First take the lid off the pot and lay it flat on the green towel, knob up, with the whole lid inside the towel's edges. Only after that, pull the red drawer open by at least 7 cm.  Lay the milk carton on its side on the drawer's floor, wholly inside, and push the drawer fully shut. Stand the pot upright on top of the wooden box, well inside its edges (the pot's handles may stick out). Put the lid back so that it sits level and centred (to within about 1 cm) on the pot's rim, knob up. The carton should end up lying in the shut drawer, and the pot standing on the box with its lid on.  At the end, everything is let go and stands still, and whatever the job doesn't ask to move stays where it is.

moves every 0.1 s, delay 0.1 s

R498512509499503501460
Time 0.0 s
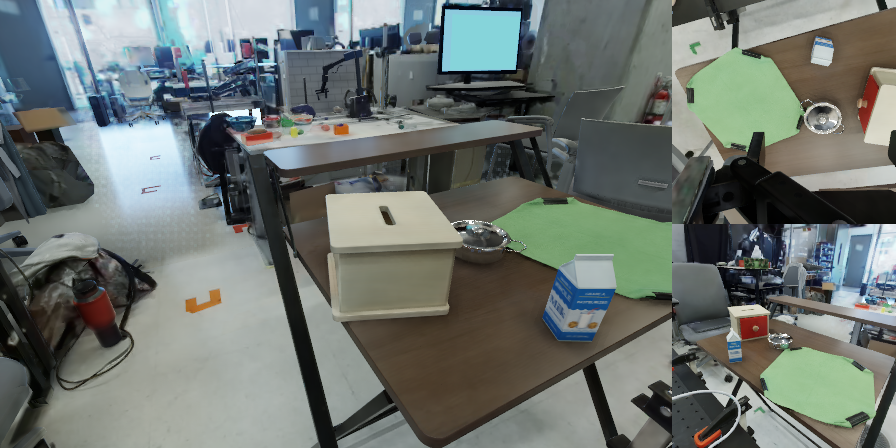C527 R569475312510597523402513486089e630397199

R496523518498506502460
R494534527497508504460
R494540533496510504471
R494542535496511504481
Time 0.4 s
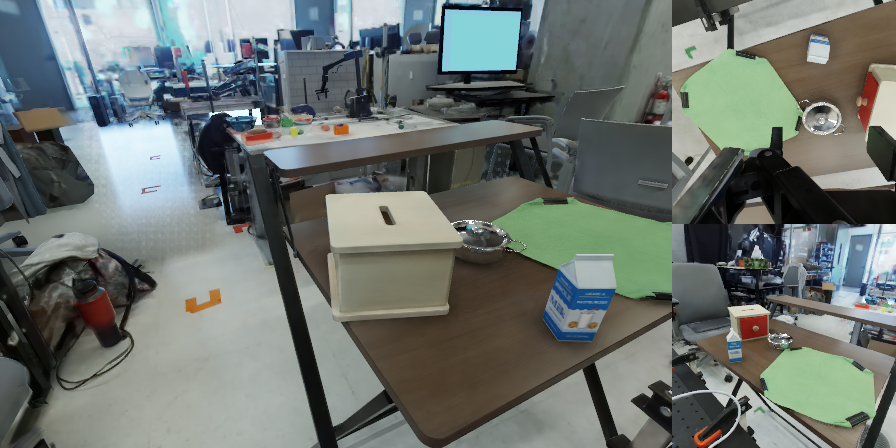C527 R567482317508597521401510491054e628396205

R495532528497509503492
R493529528497508503500
R492528530498509503500
R491530534498510503500
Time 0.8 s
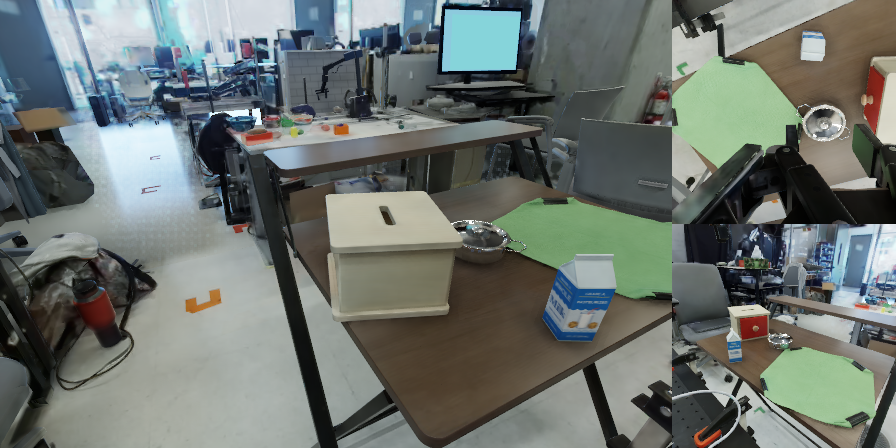C527 R566493324506598517400506499045e624394216

R493525529498508502500
R493527530497508502500
R492529532497509502500
R491532535497510502500
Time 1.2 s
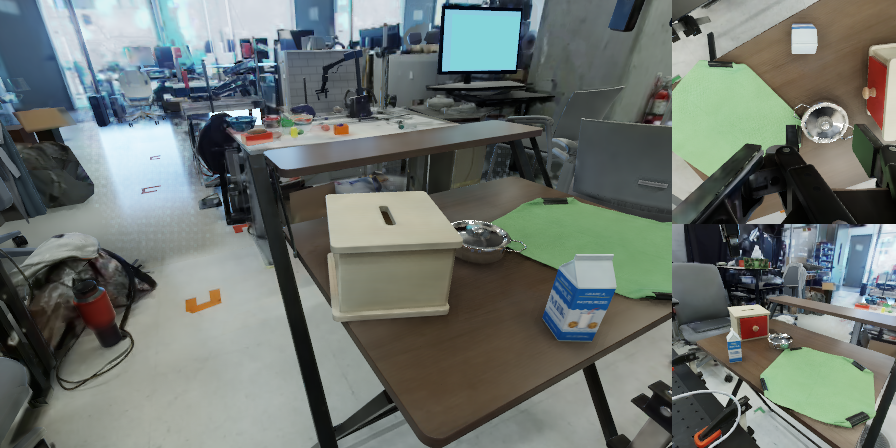C527 R565502330504599513400503508045e621394227

R492527530498508501500
R492529531498508501500
R491530533498509502500
R491533536498510502500
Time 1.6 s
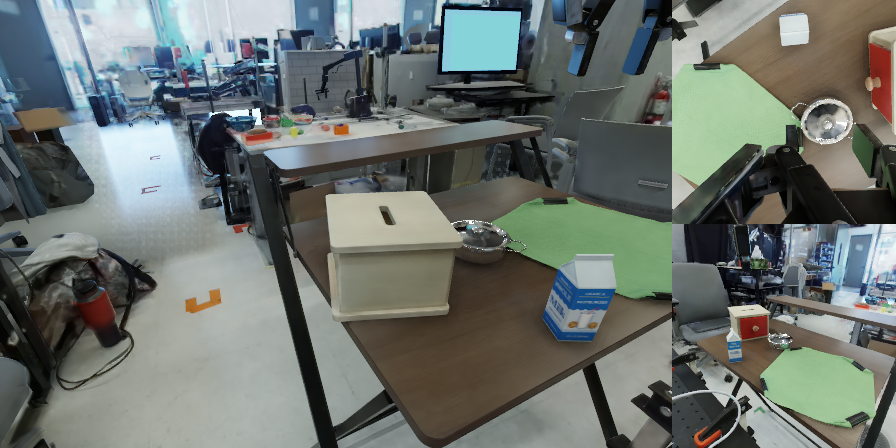C527 R563511338503599511401501516045e619396239

R493527530498508501500
R493530532497508501500
R493531533497509501500
R492535537497510501500
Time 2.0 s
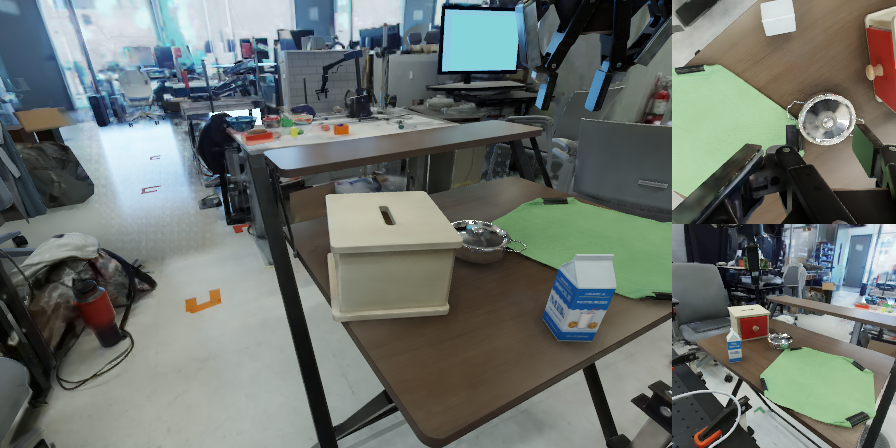C527 R561520345502600508403500523045e616400251

R494529532498509501500
R494531533498509500500
R493533534498509500500
R492535537498510500500
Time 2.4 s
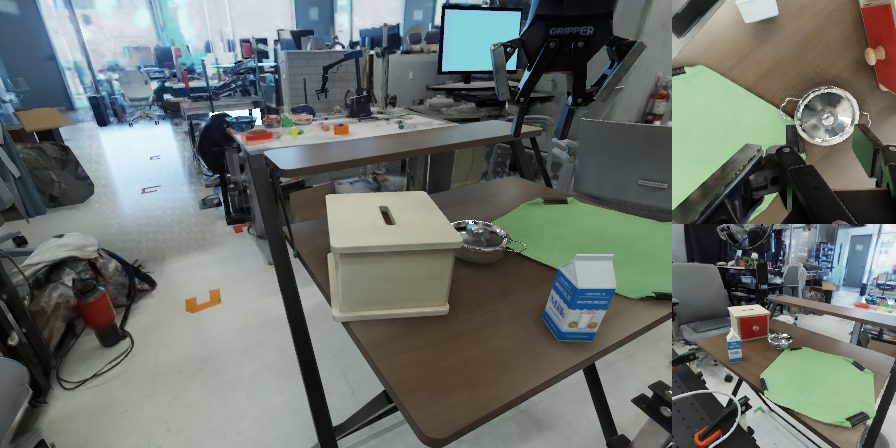C527 R560529352501600505405500532045e615405262

R493529531498508500500
R492532531498509500500
R492534531498509500500
R492534531498509500500
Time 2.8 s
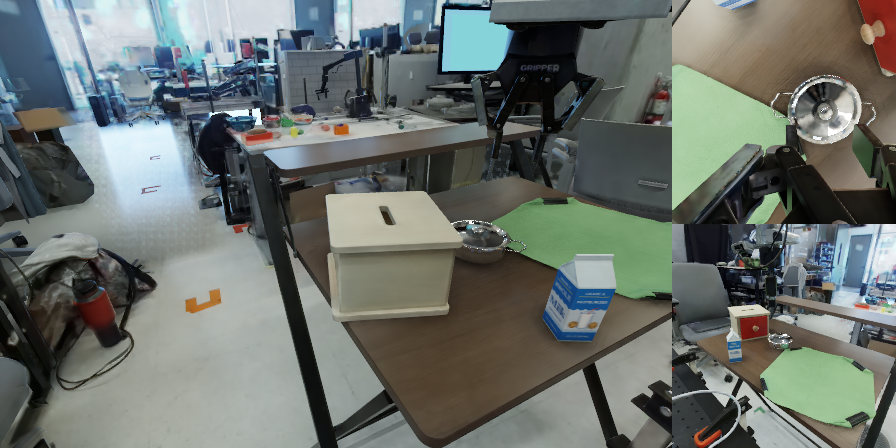C527 R558538359500600502408499540045e613412272

R493532529499508499500
R494529523499507499500
R496526517500505499500
R497521513500504499500
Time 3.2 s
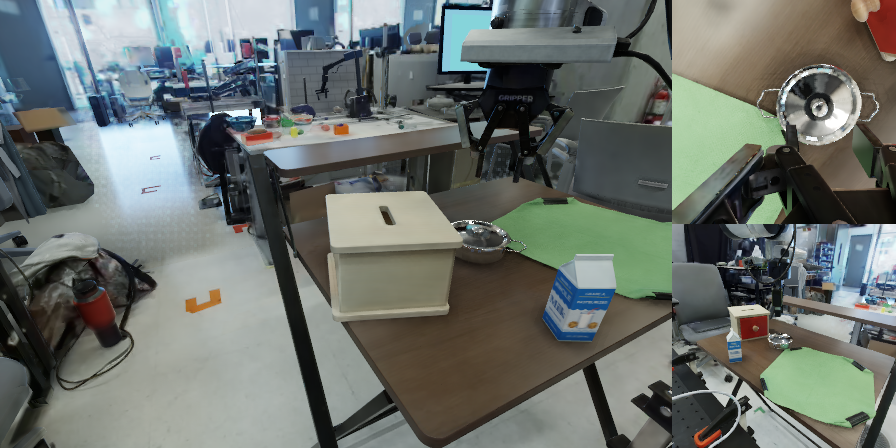C527 R557547365499600500411499546045e611418279

R498518510500503499500
R499514509500503499500
R500512508
R500512508
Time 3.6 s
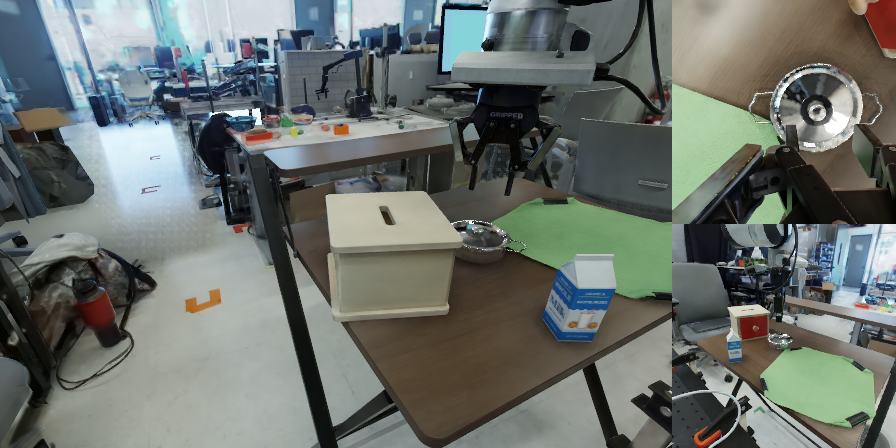C527 R556551366499600499412499548045e610421282

R500512507
R500512507501502498500
R500509506
R500506506
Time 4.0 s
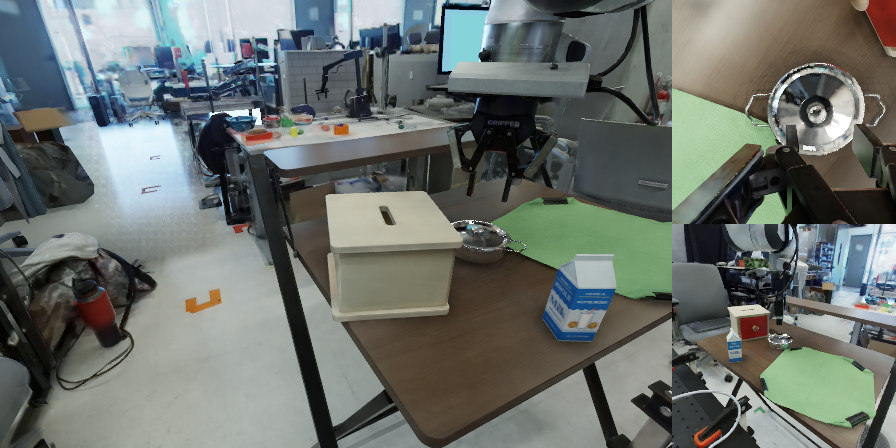C527 R556554367499600499413499549045e609423283

R501504506
R501502506
R502502505
R502502505
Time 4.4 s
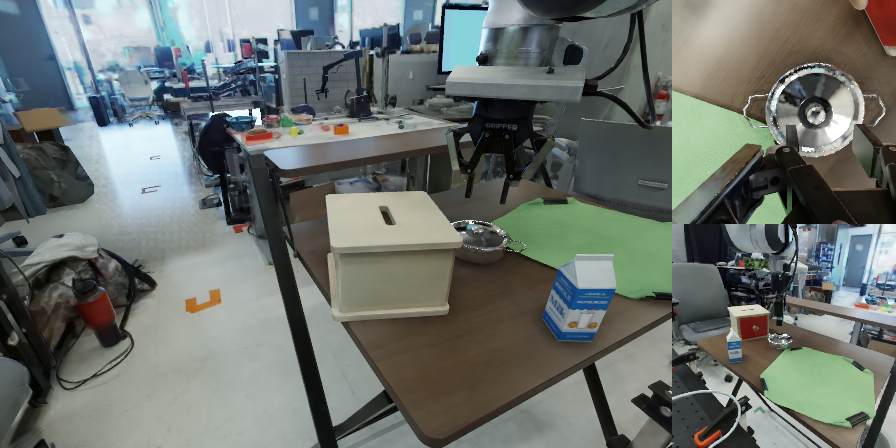C527 R556554367499600499413499549045e609424283

R501503504
R501502502
hold
hold
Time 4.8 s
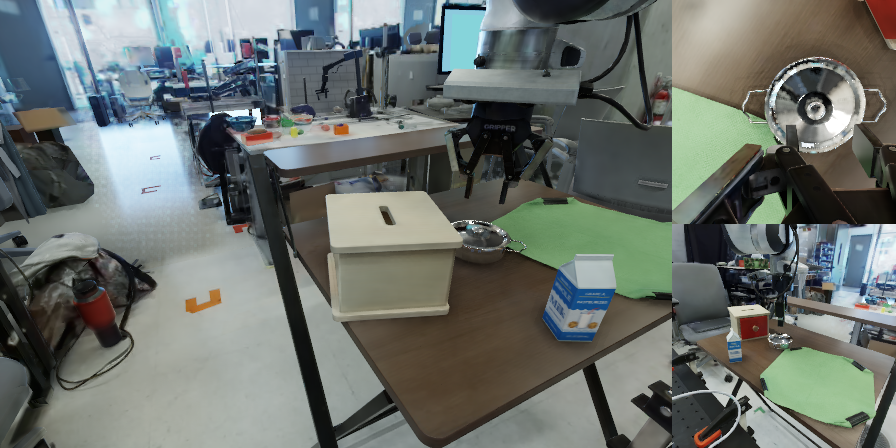C527 R556555368500600500413500549045e608424284

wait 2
R500509499
R500518499
R500525499
R498528501
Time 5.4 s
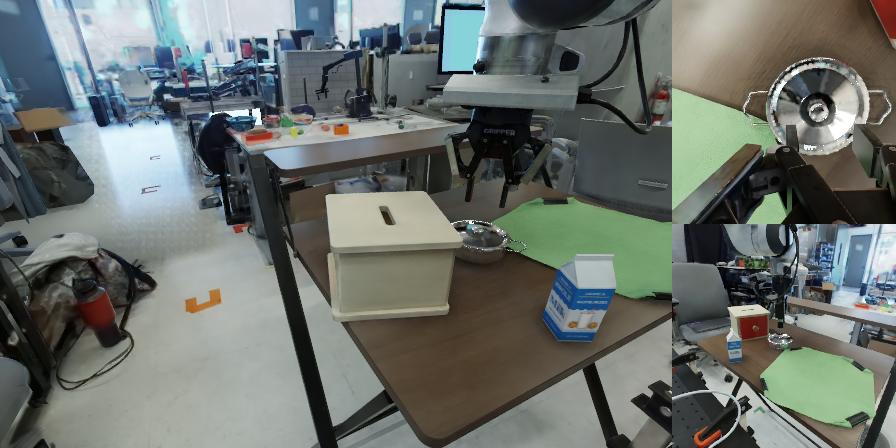C527 R556558368501600500413501549045e608426285

R498527502
R497523503
R497518503
R497514503
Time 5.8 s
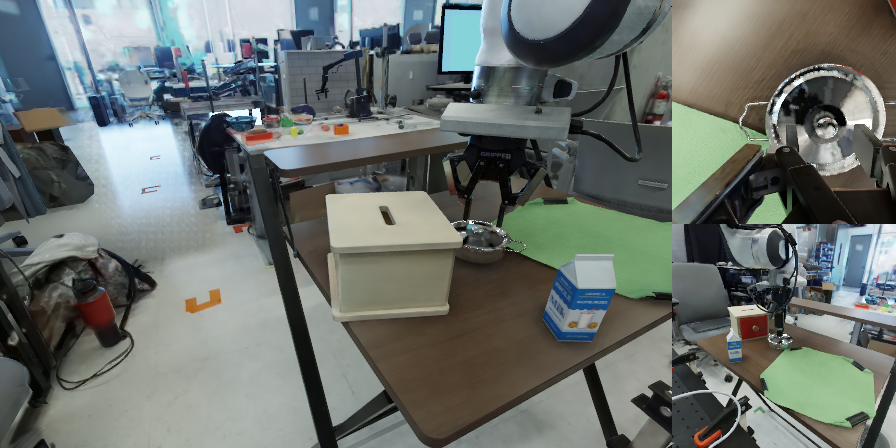C527 R556566367501600499413501549045e606430287

R498510503
R498507502
R498504502
R498502502
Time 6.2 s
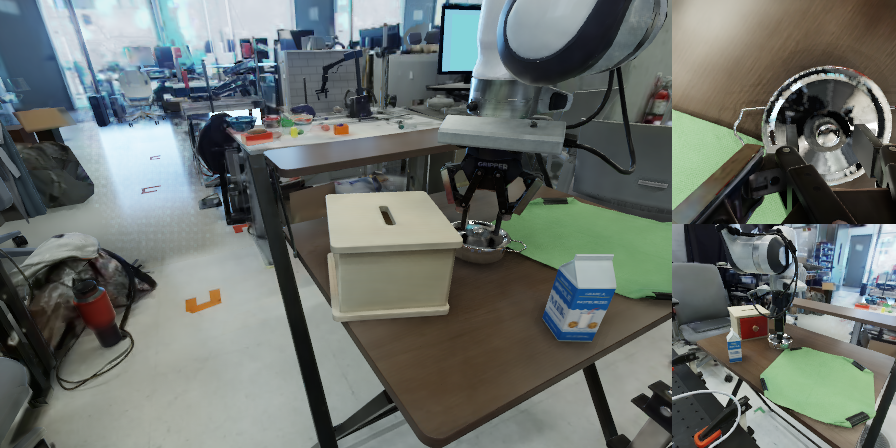C527 R556568368501600499413501549045e606431288

R498501502
R499501502
hold
hold
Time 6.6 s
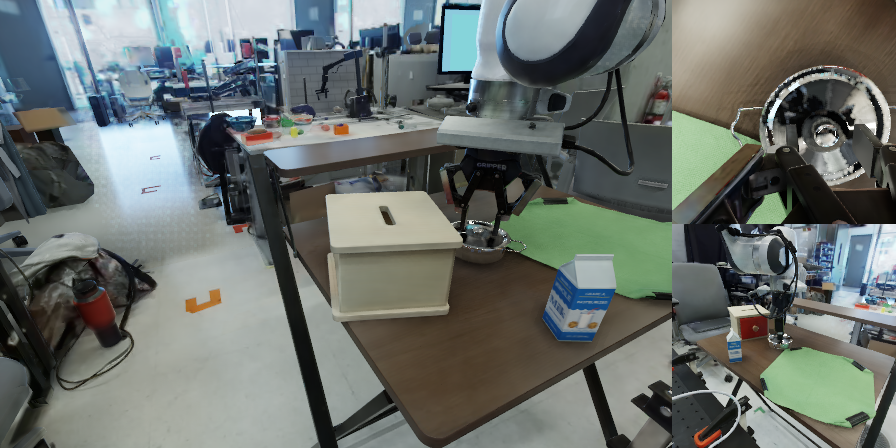C527 R556568368501600500413501549045e606432289

R500501500500500501460
R500500499500500500460
R500500499500500500460
R500499499500500500468
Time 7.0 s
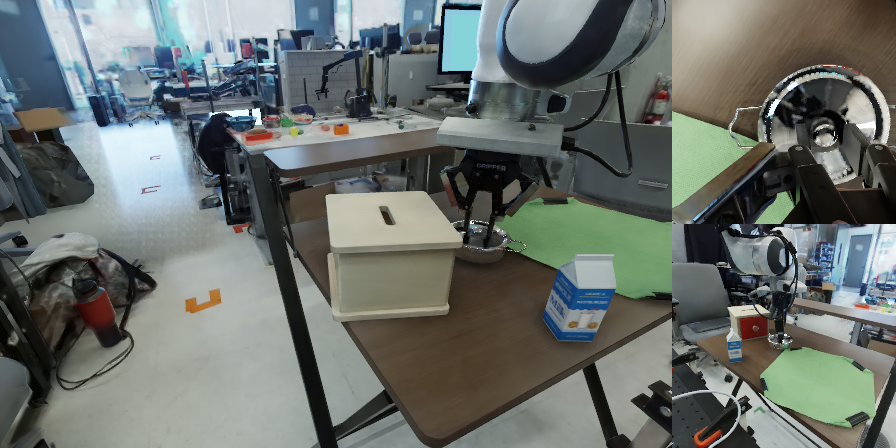C527 R556569368500600500413500549021e606432289

R500499499500500500479
R500500499500500500482
R500500499500500500482
R500500499500500500482
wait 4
R500495499
R500490499500501500490
R500480499500502500490
R500470499500503500490
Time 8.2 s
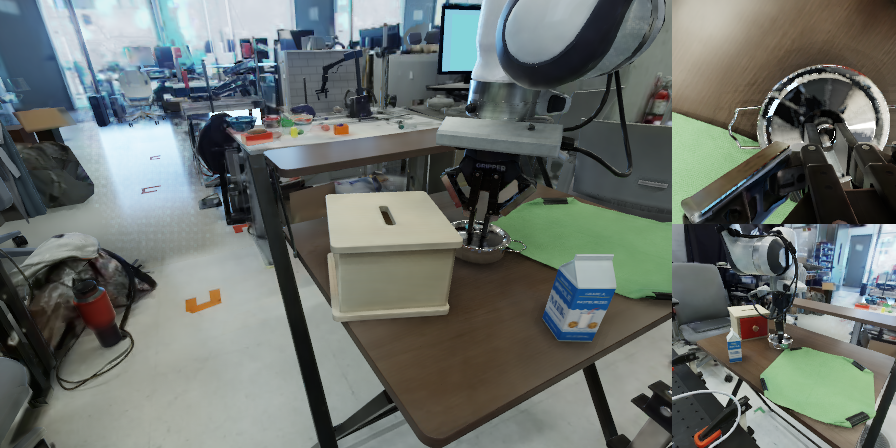C527 R556568368500600500413500550018e606431288

R505457499499505500490
R510447496498507500490
R525458493497510500490
R539472492497512500490
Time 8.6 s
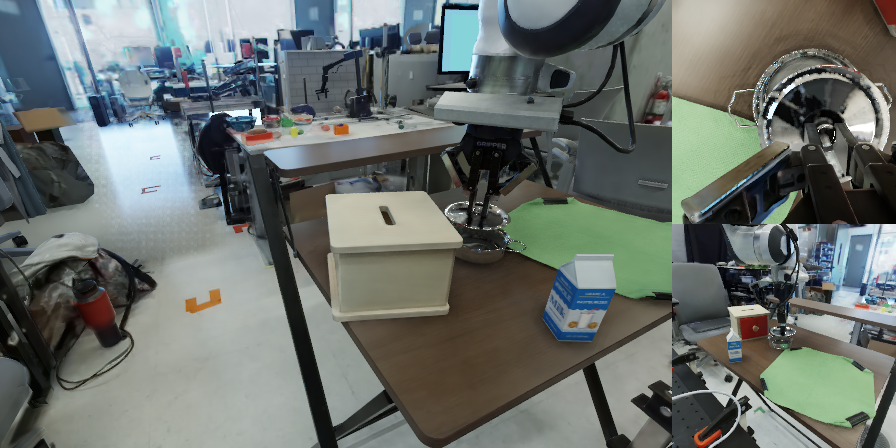C527 R556557371500600502416499555018e607427286

R551487490497513500490
R556498490497514500490
R554502491497514501490
R551502492498514502490
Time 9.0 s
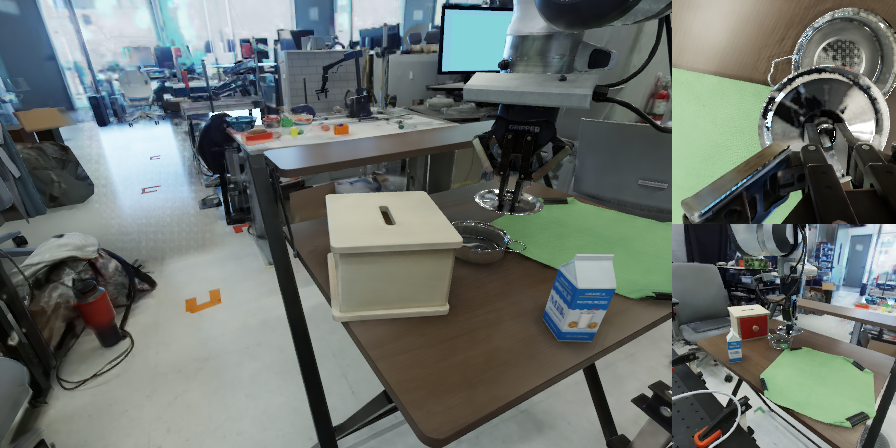C527 R571557371502600501424501565018e611423284

R548501493499514502490
R547500494499514502490
R547500494499514502490
R547501494499513503490
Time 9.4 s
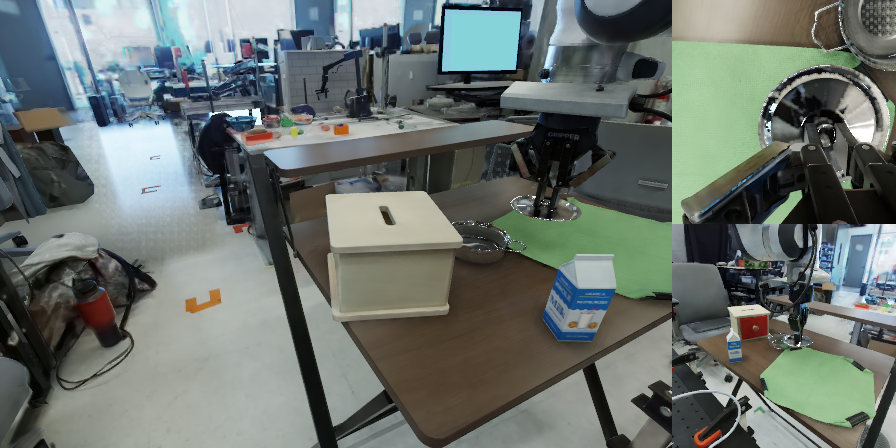C527 R586559372503600500434502575018e616422284

R544502495500513503490
R539502495500512503490
R531500494500510502490
R520503493499508502490
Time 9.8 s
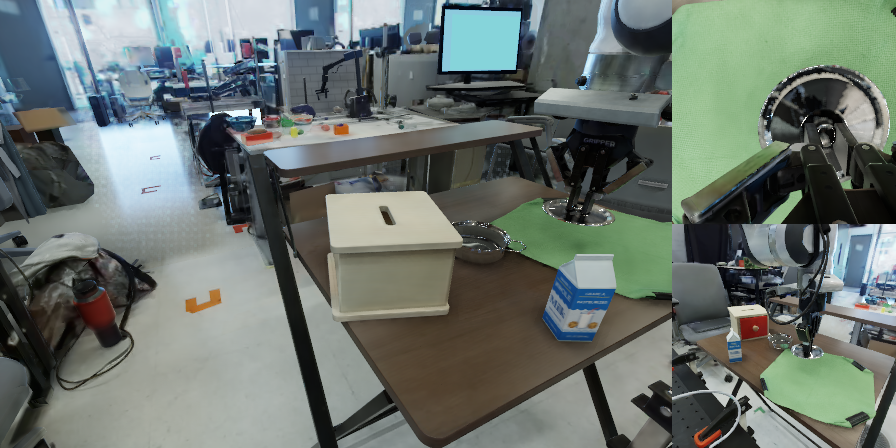C527 R600562372502600500443501582018e619422284

R510506493499506502490
R504508494499504502490
R502509495499504503490
R502510497500503503490
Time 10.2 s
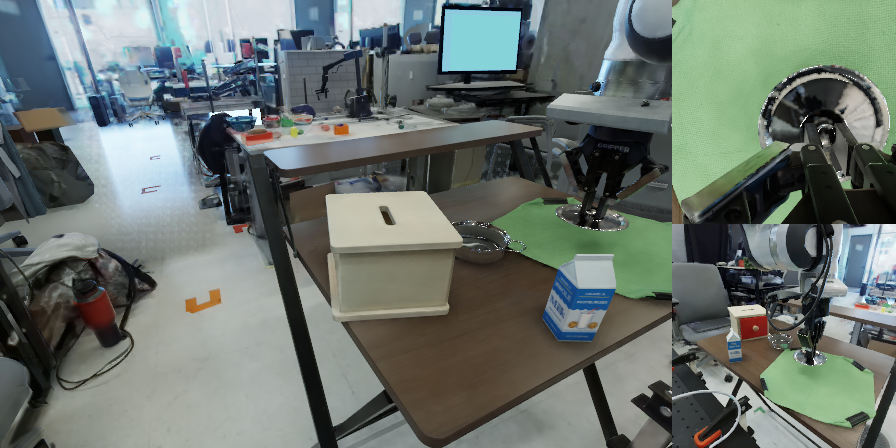C527 R602564371502600500446501584018e620422285

R503510498500503502490
R503510498500503502490
R503510498499503502490
R502508498499503502490
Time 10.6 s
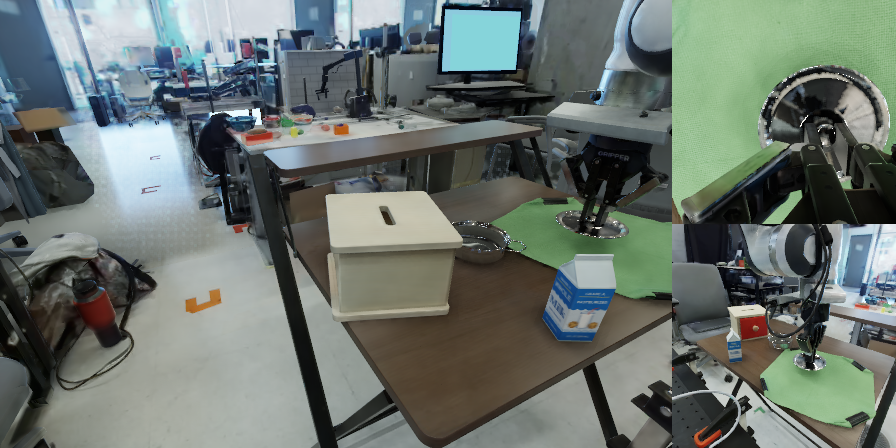C527 R603567371502600500448501585018e620423286

R501505499499502502490
R500502500
hold
hold
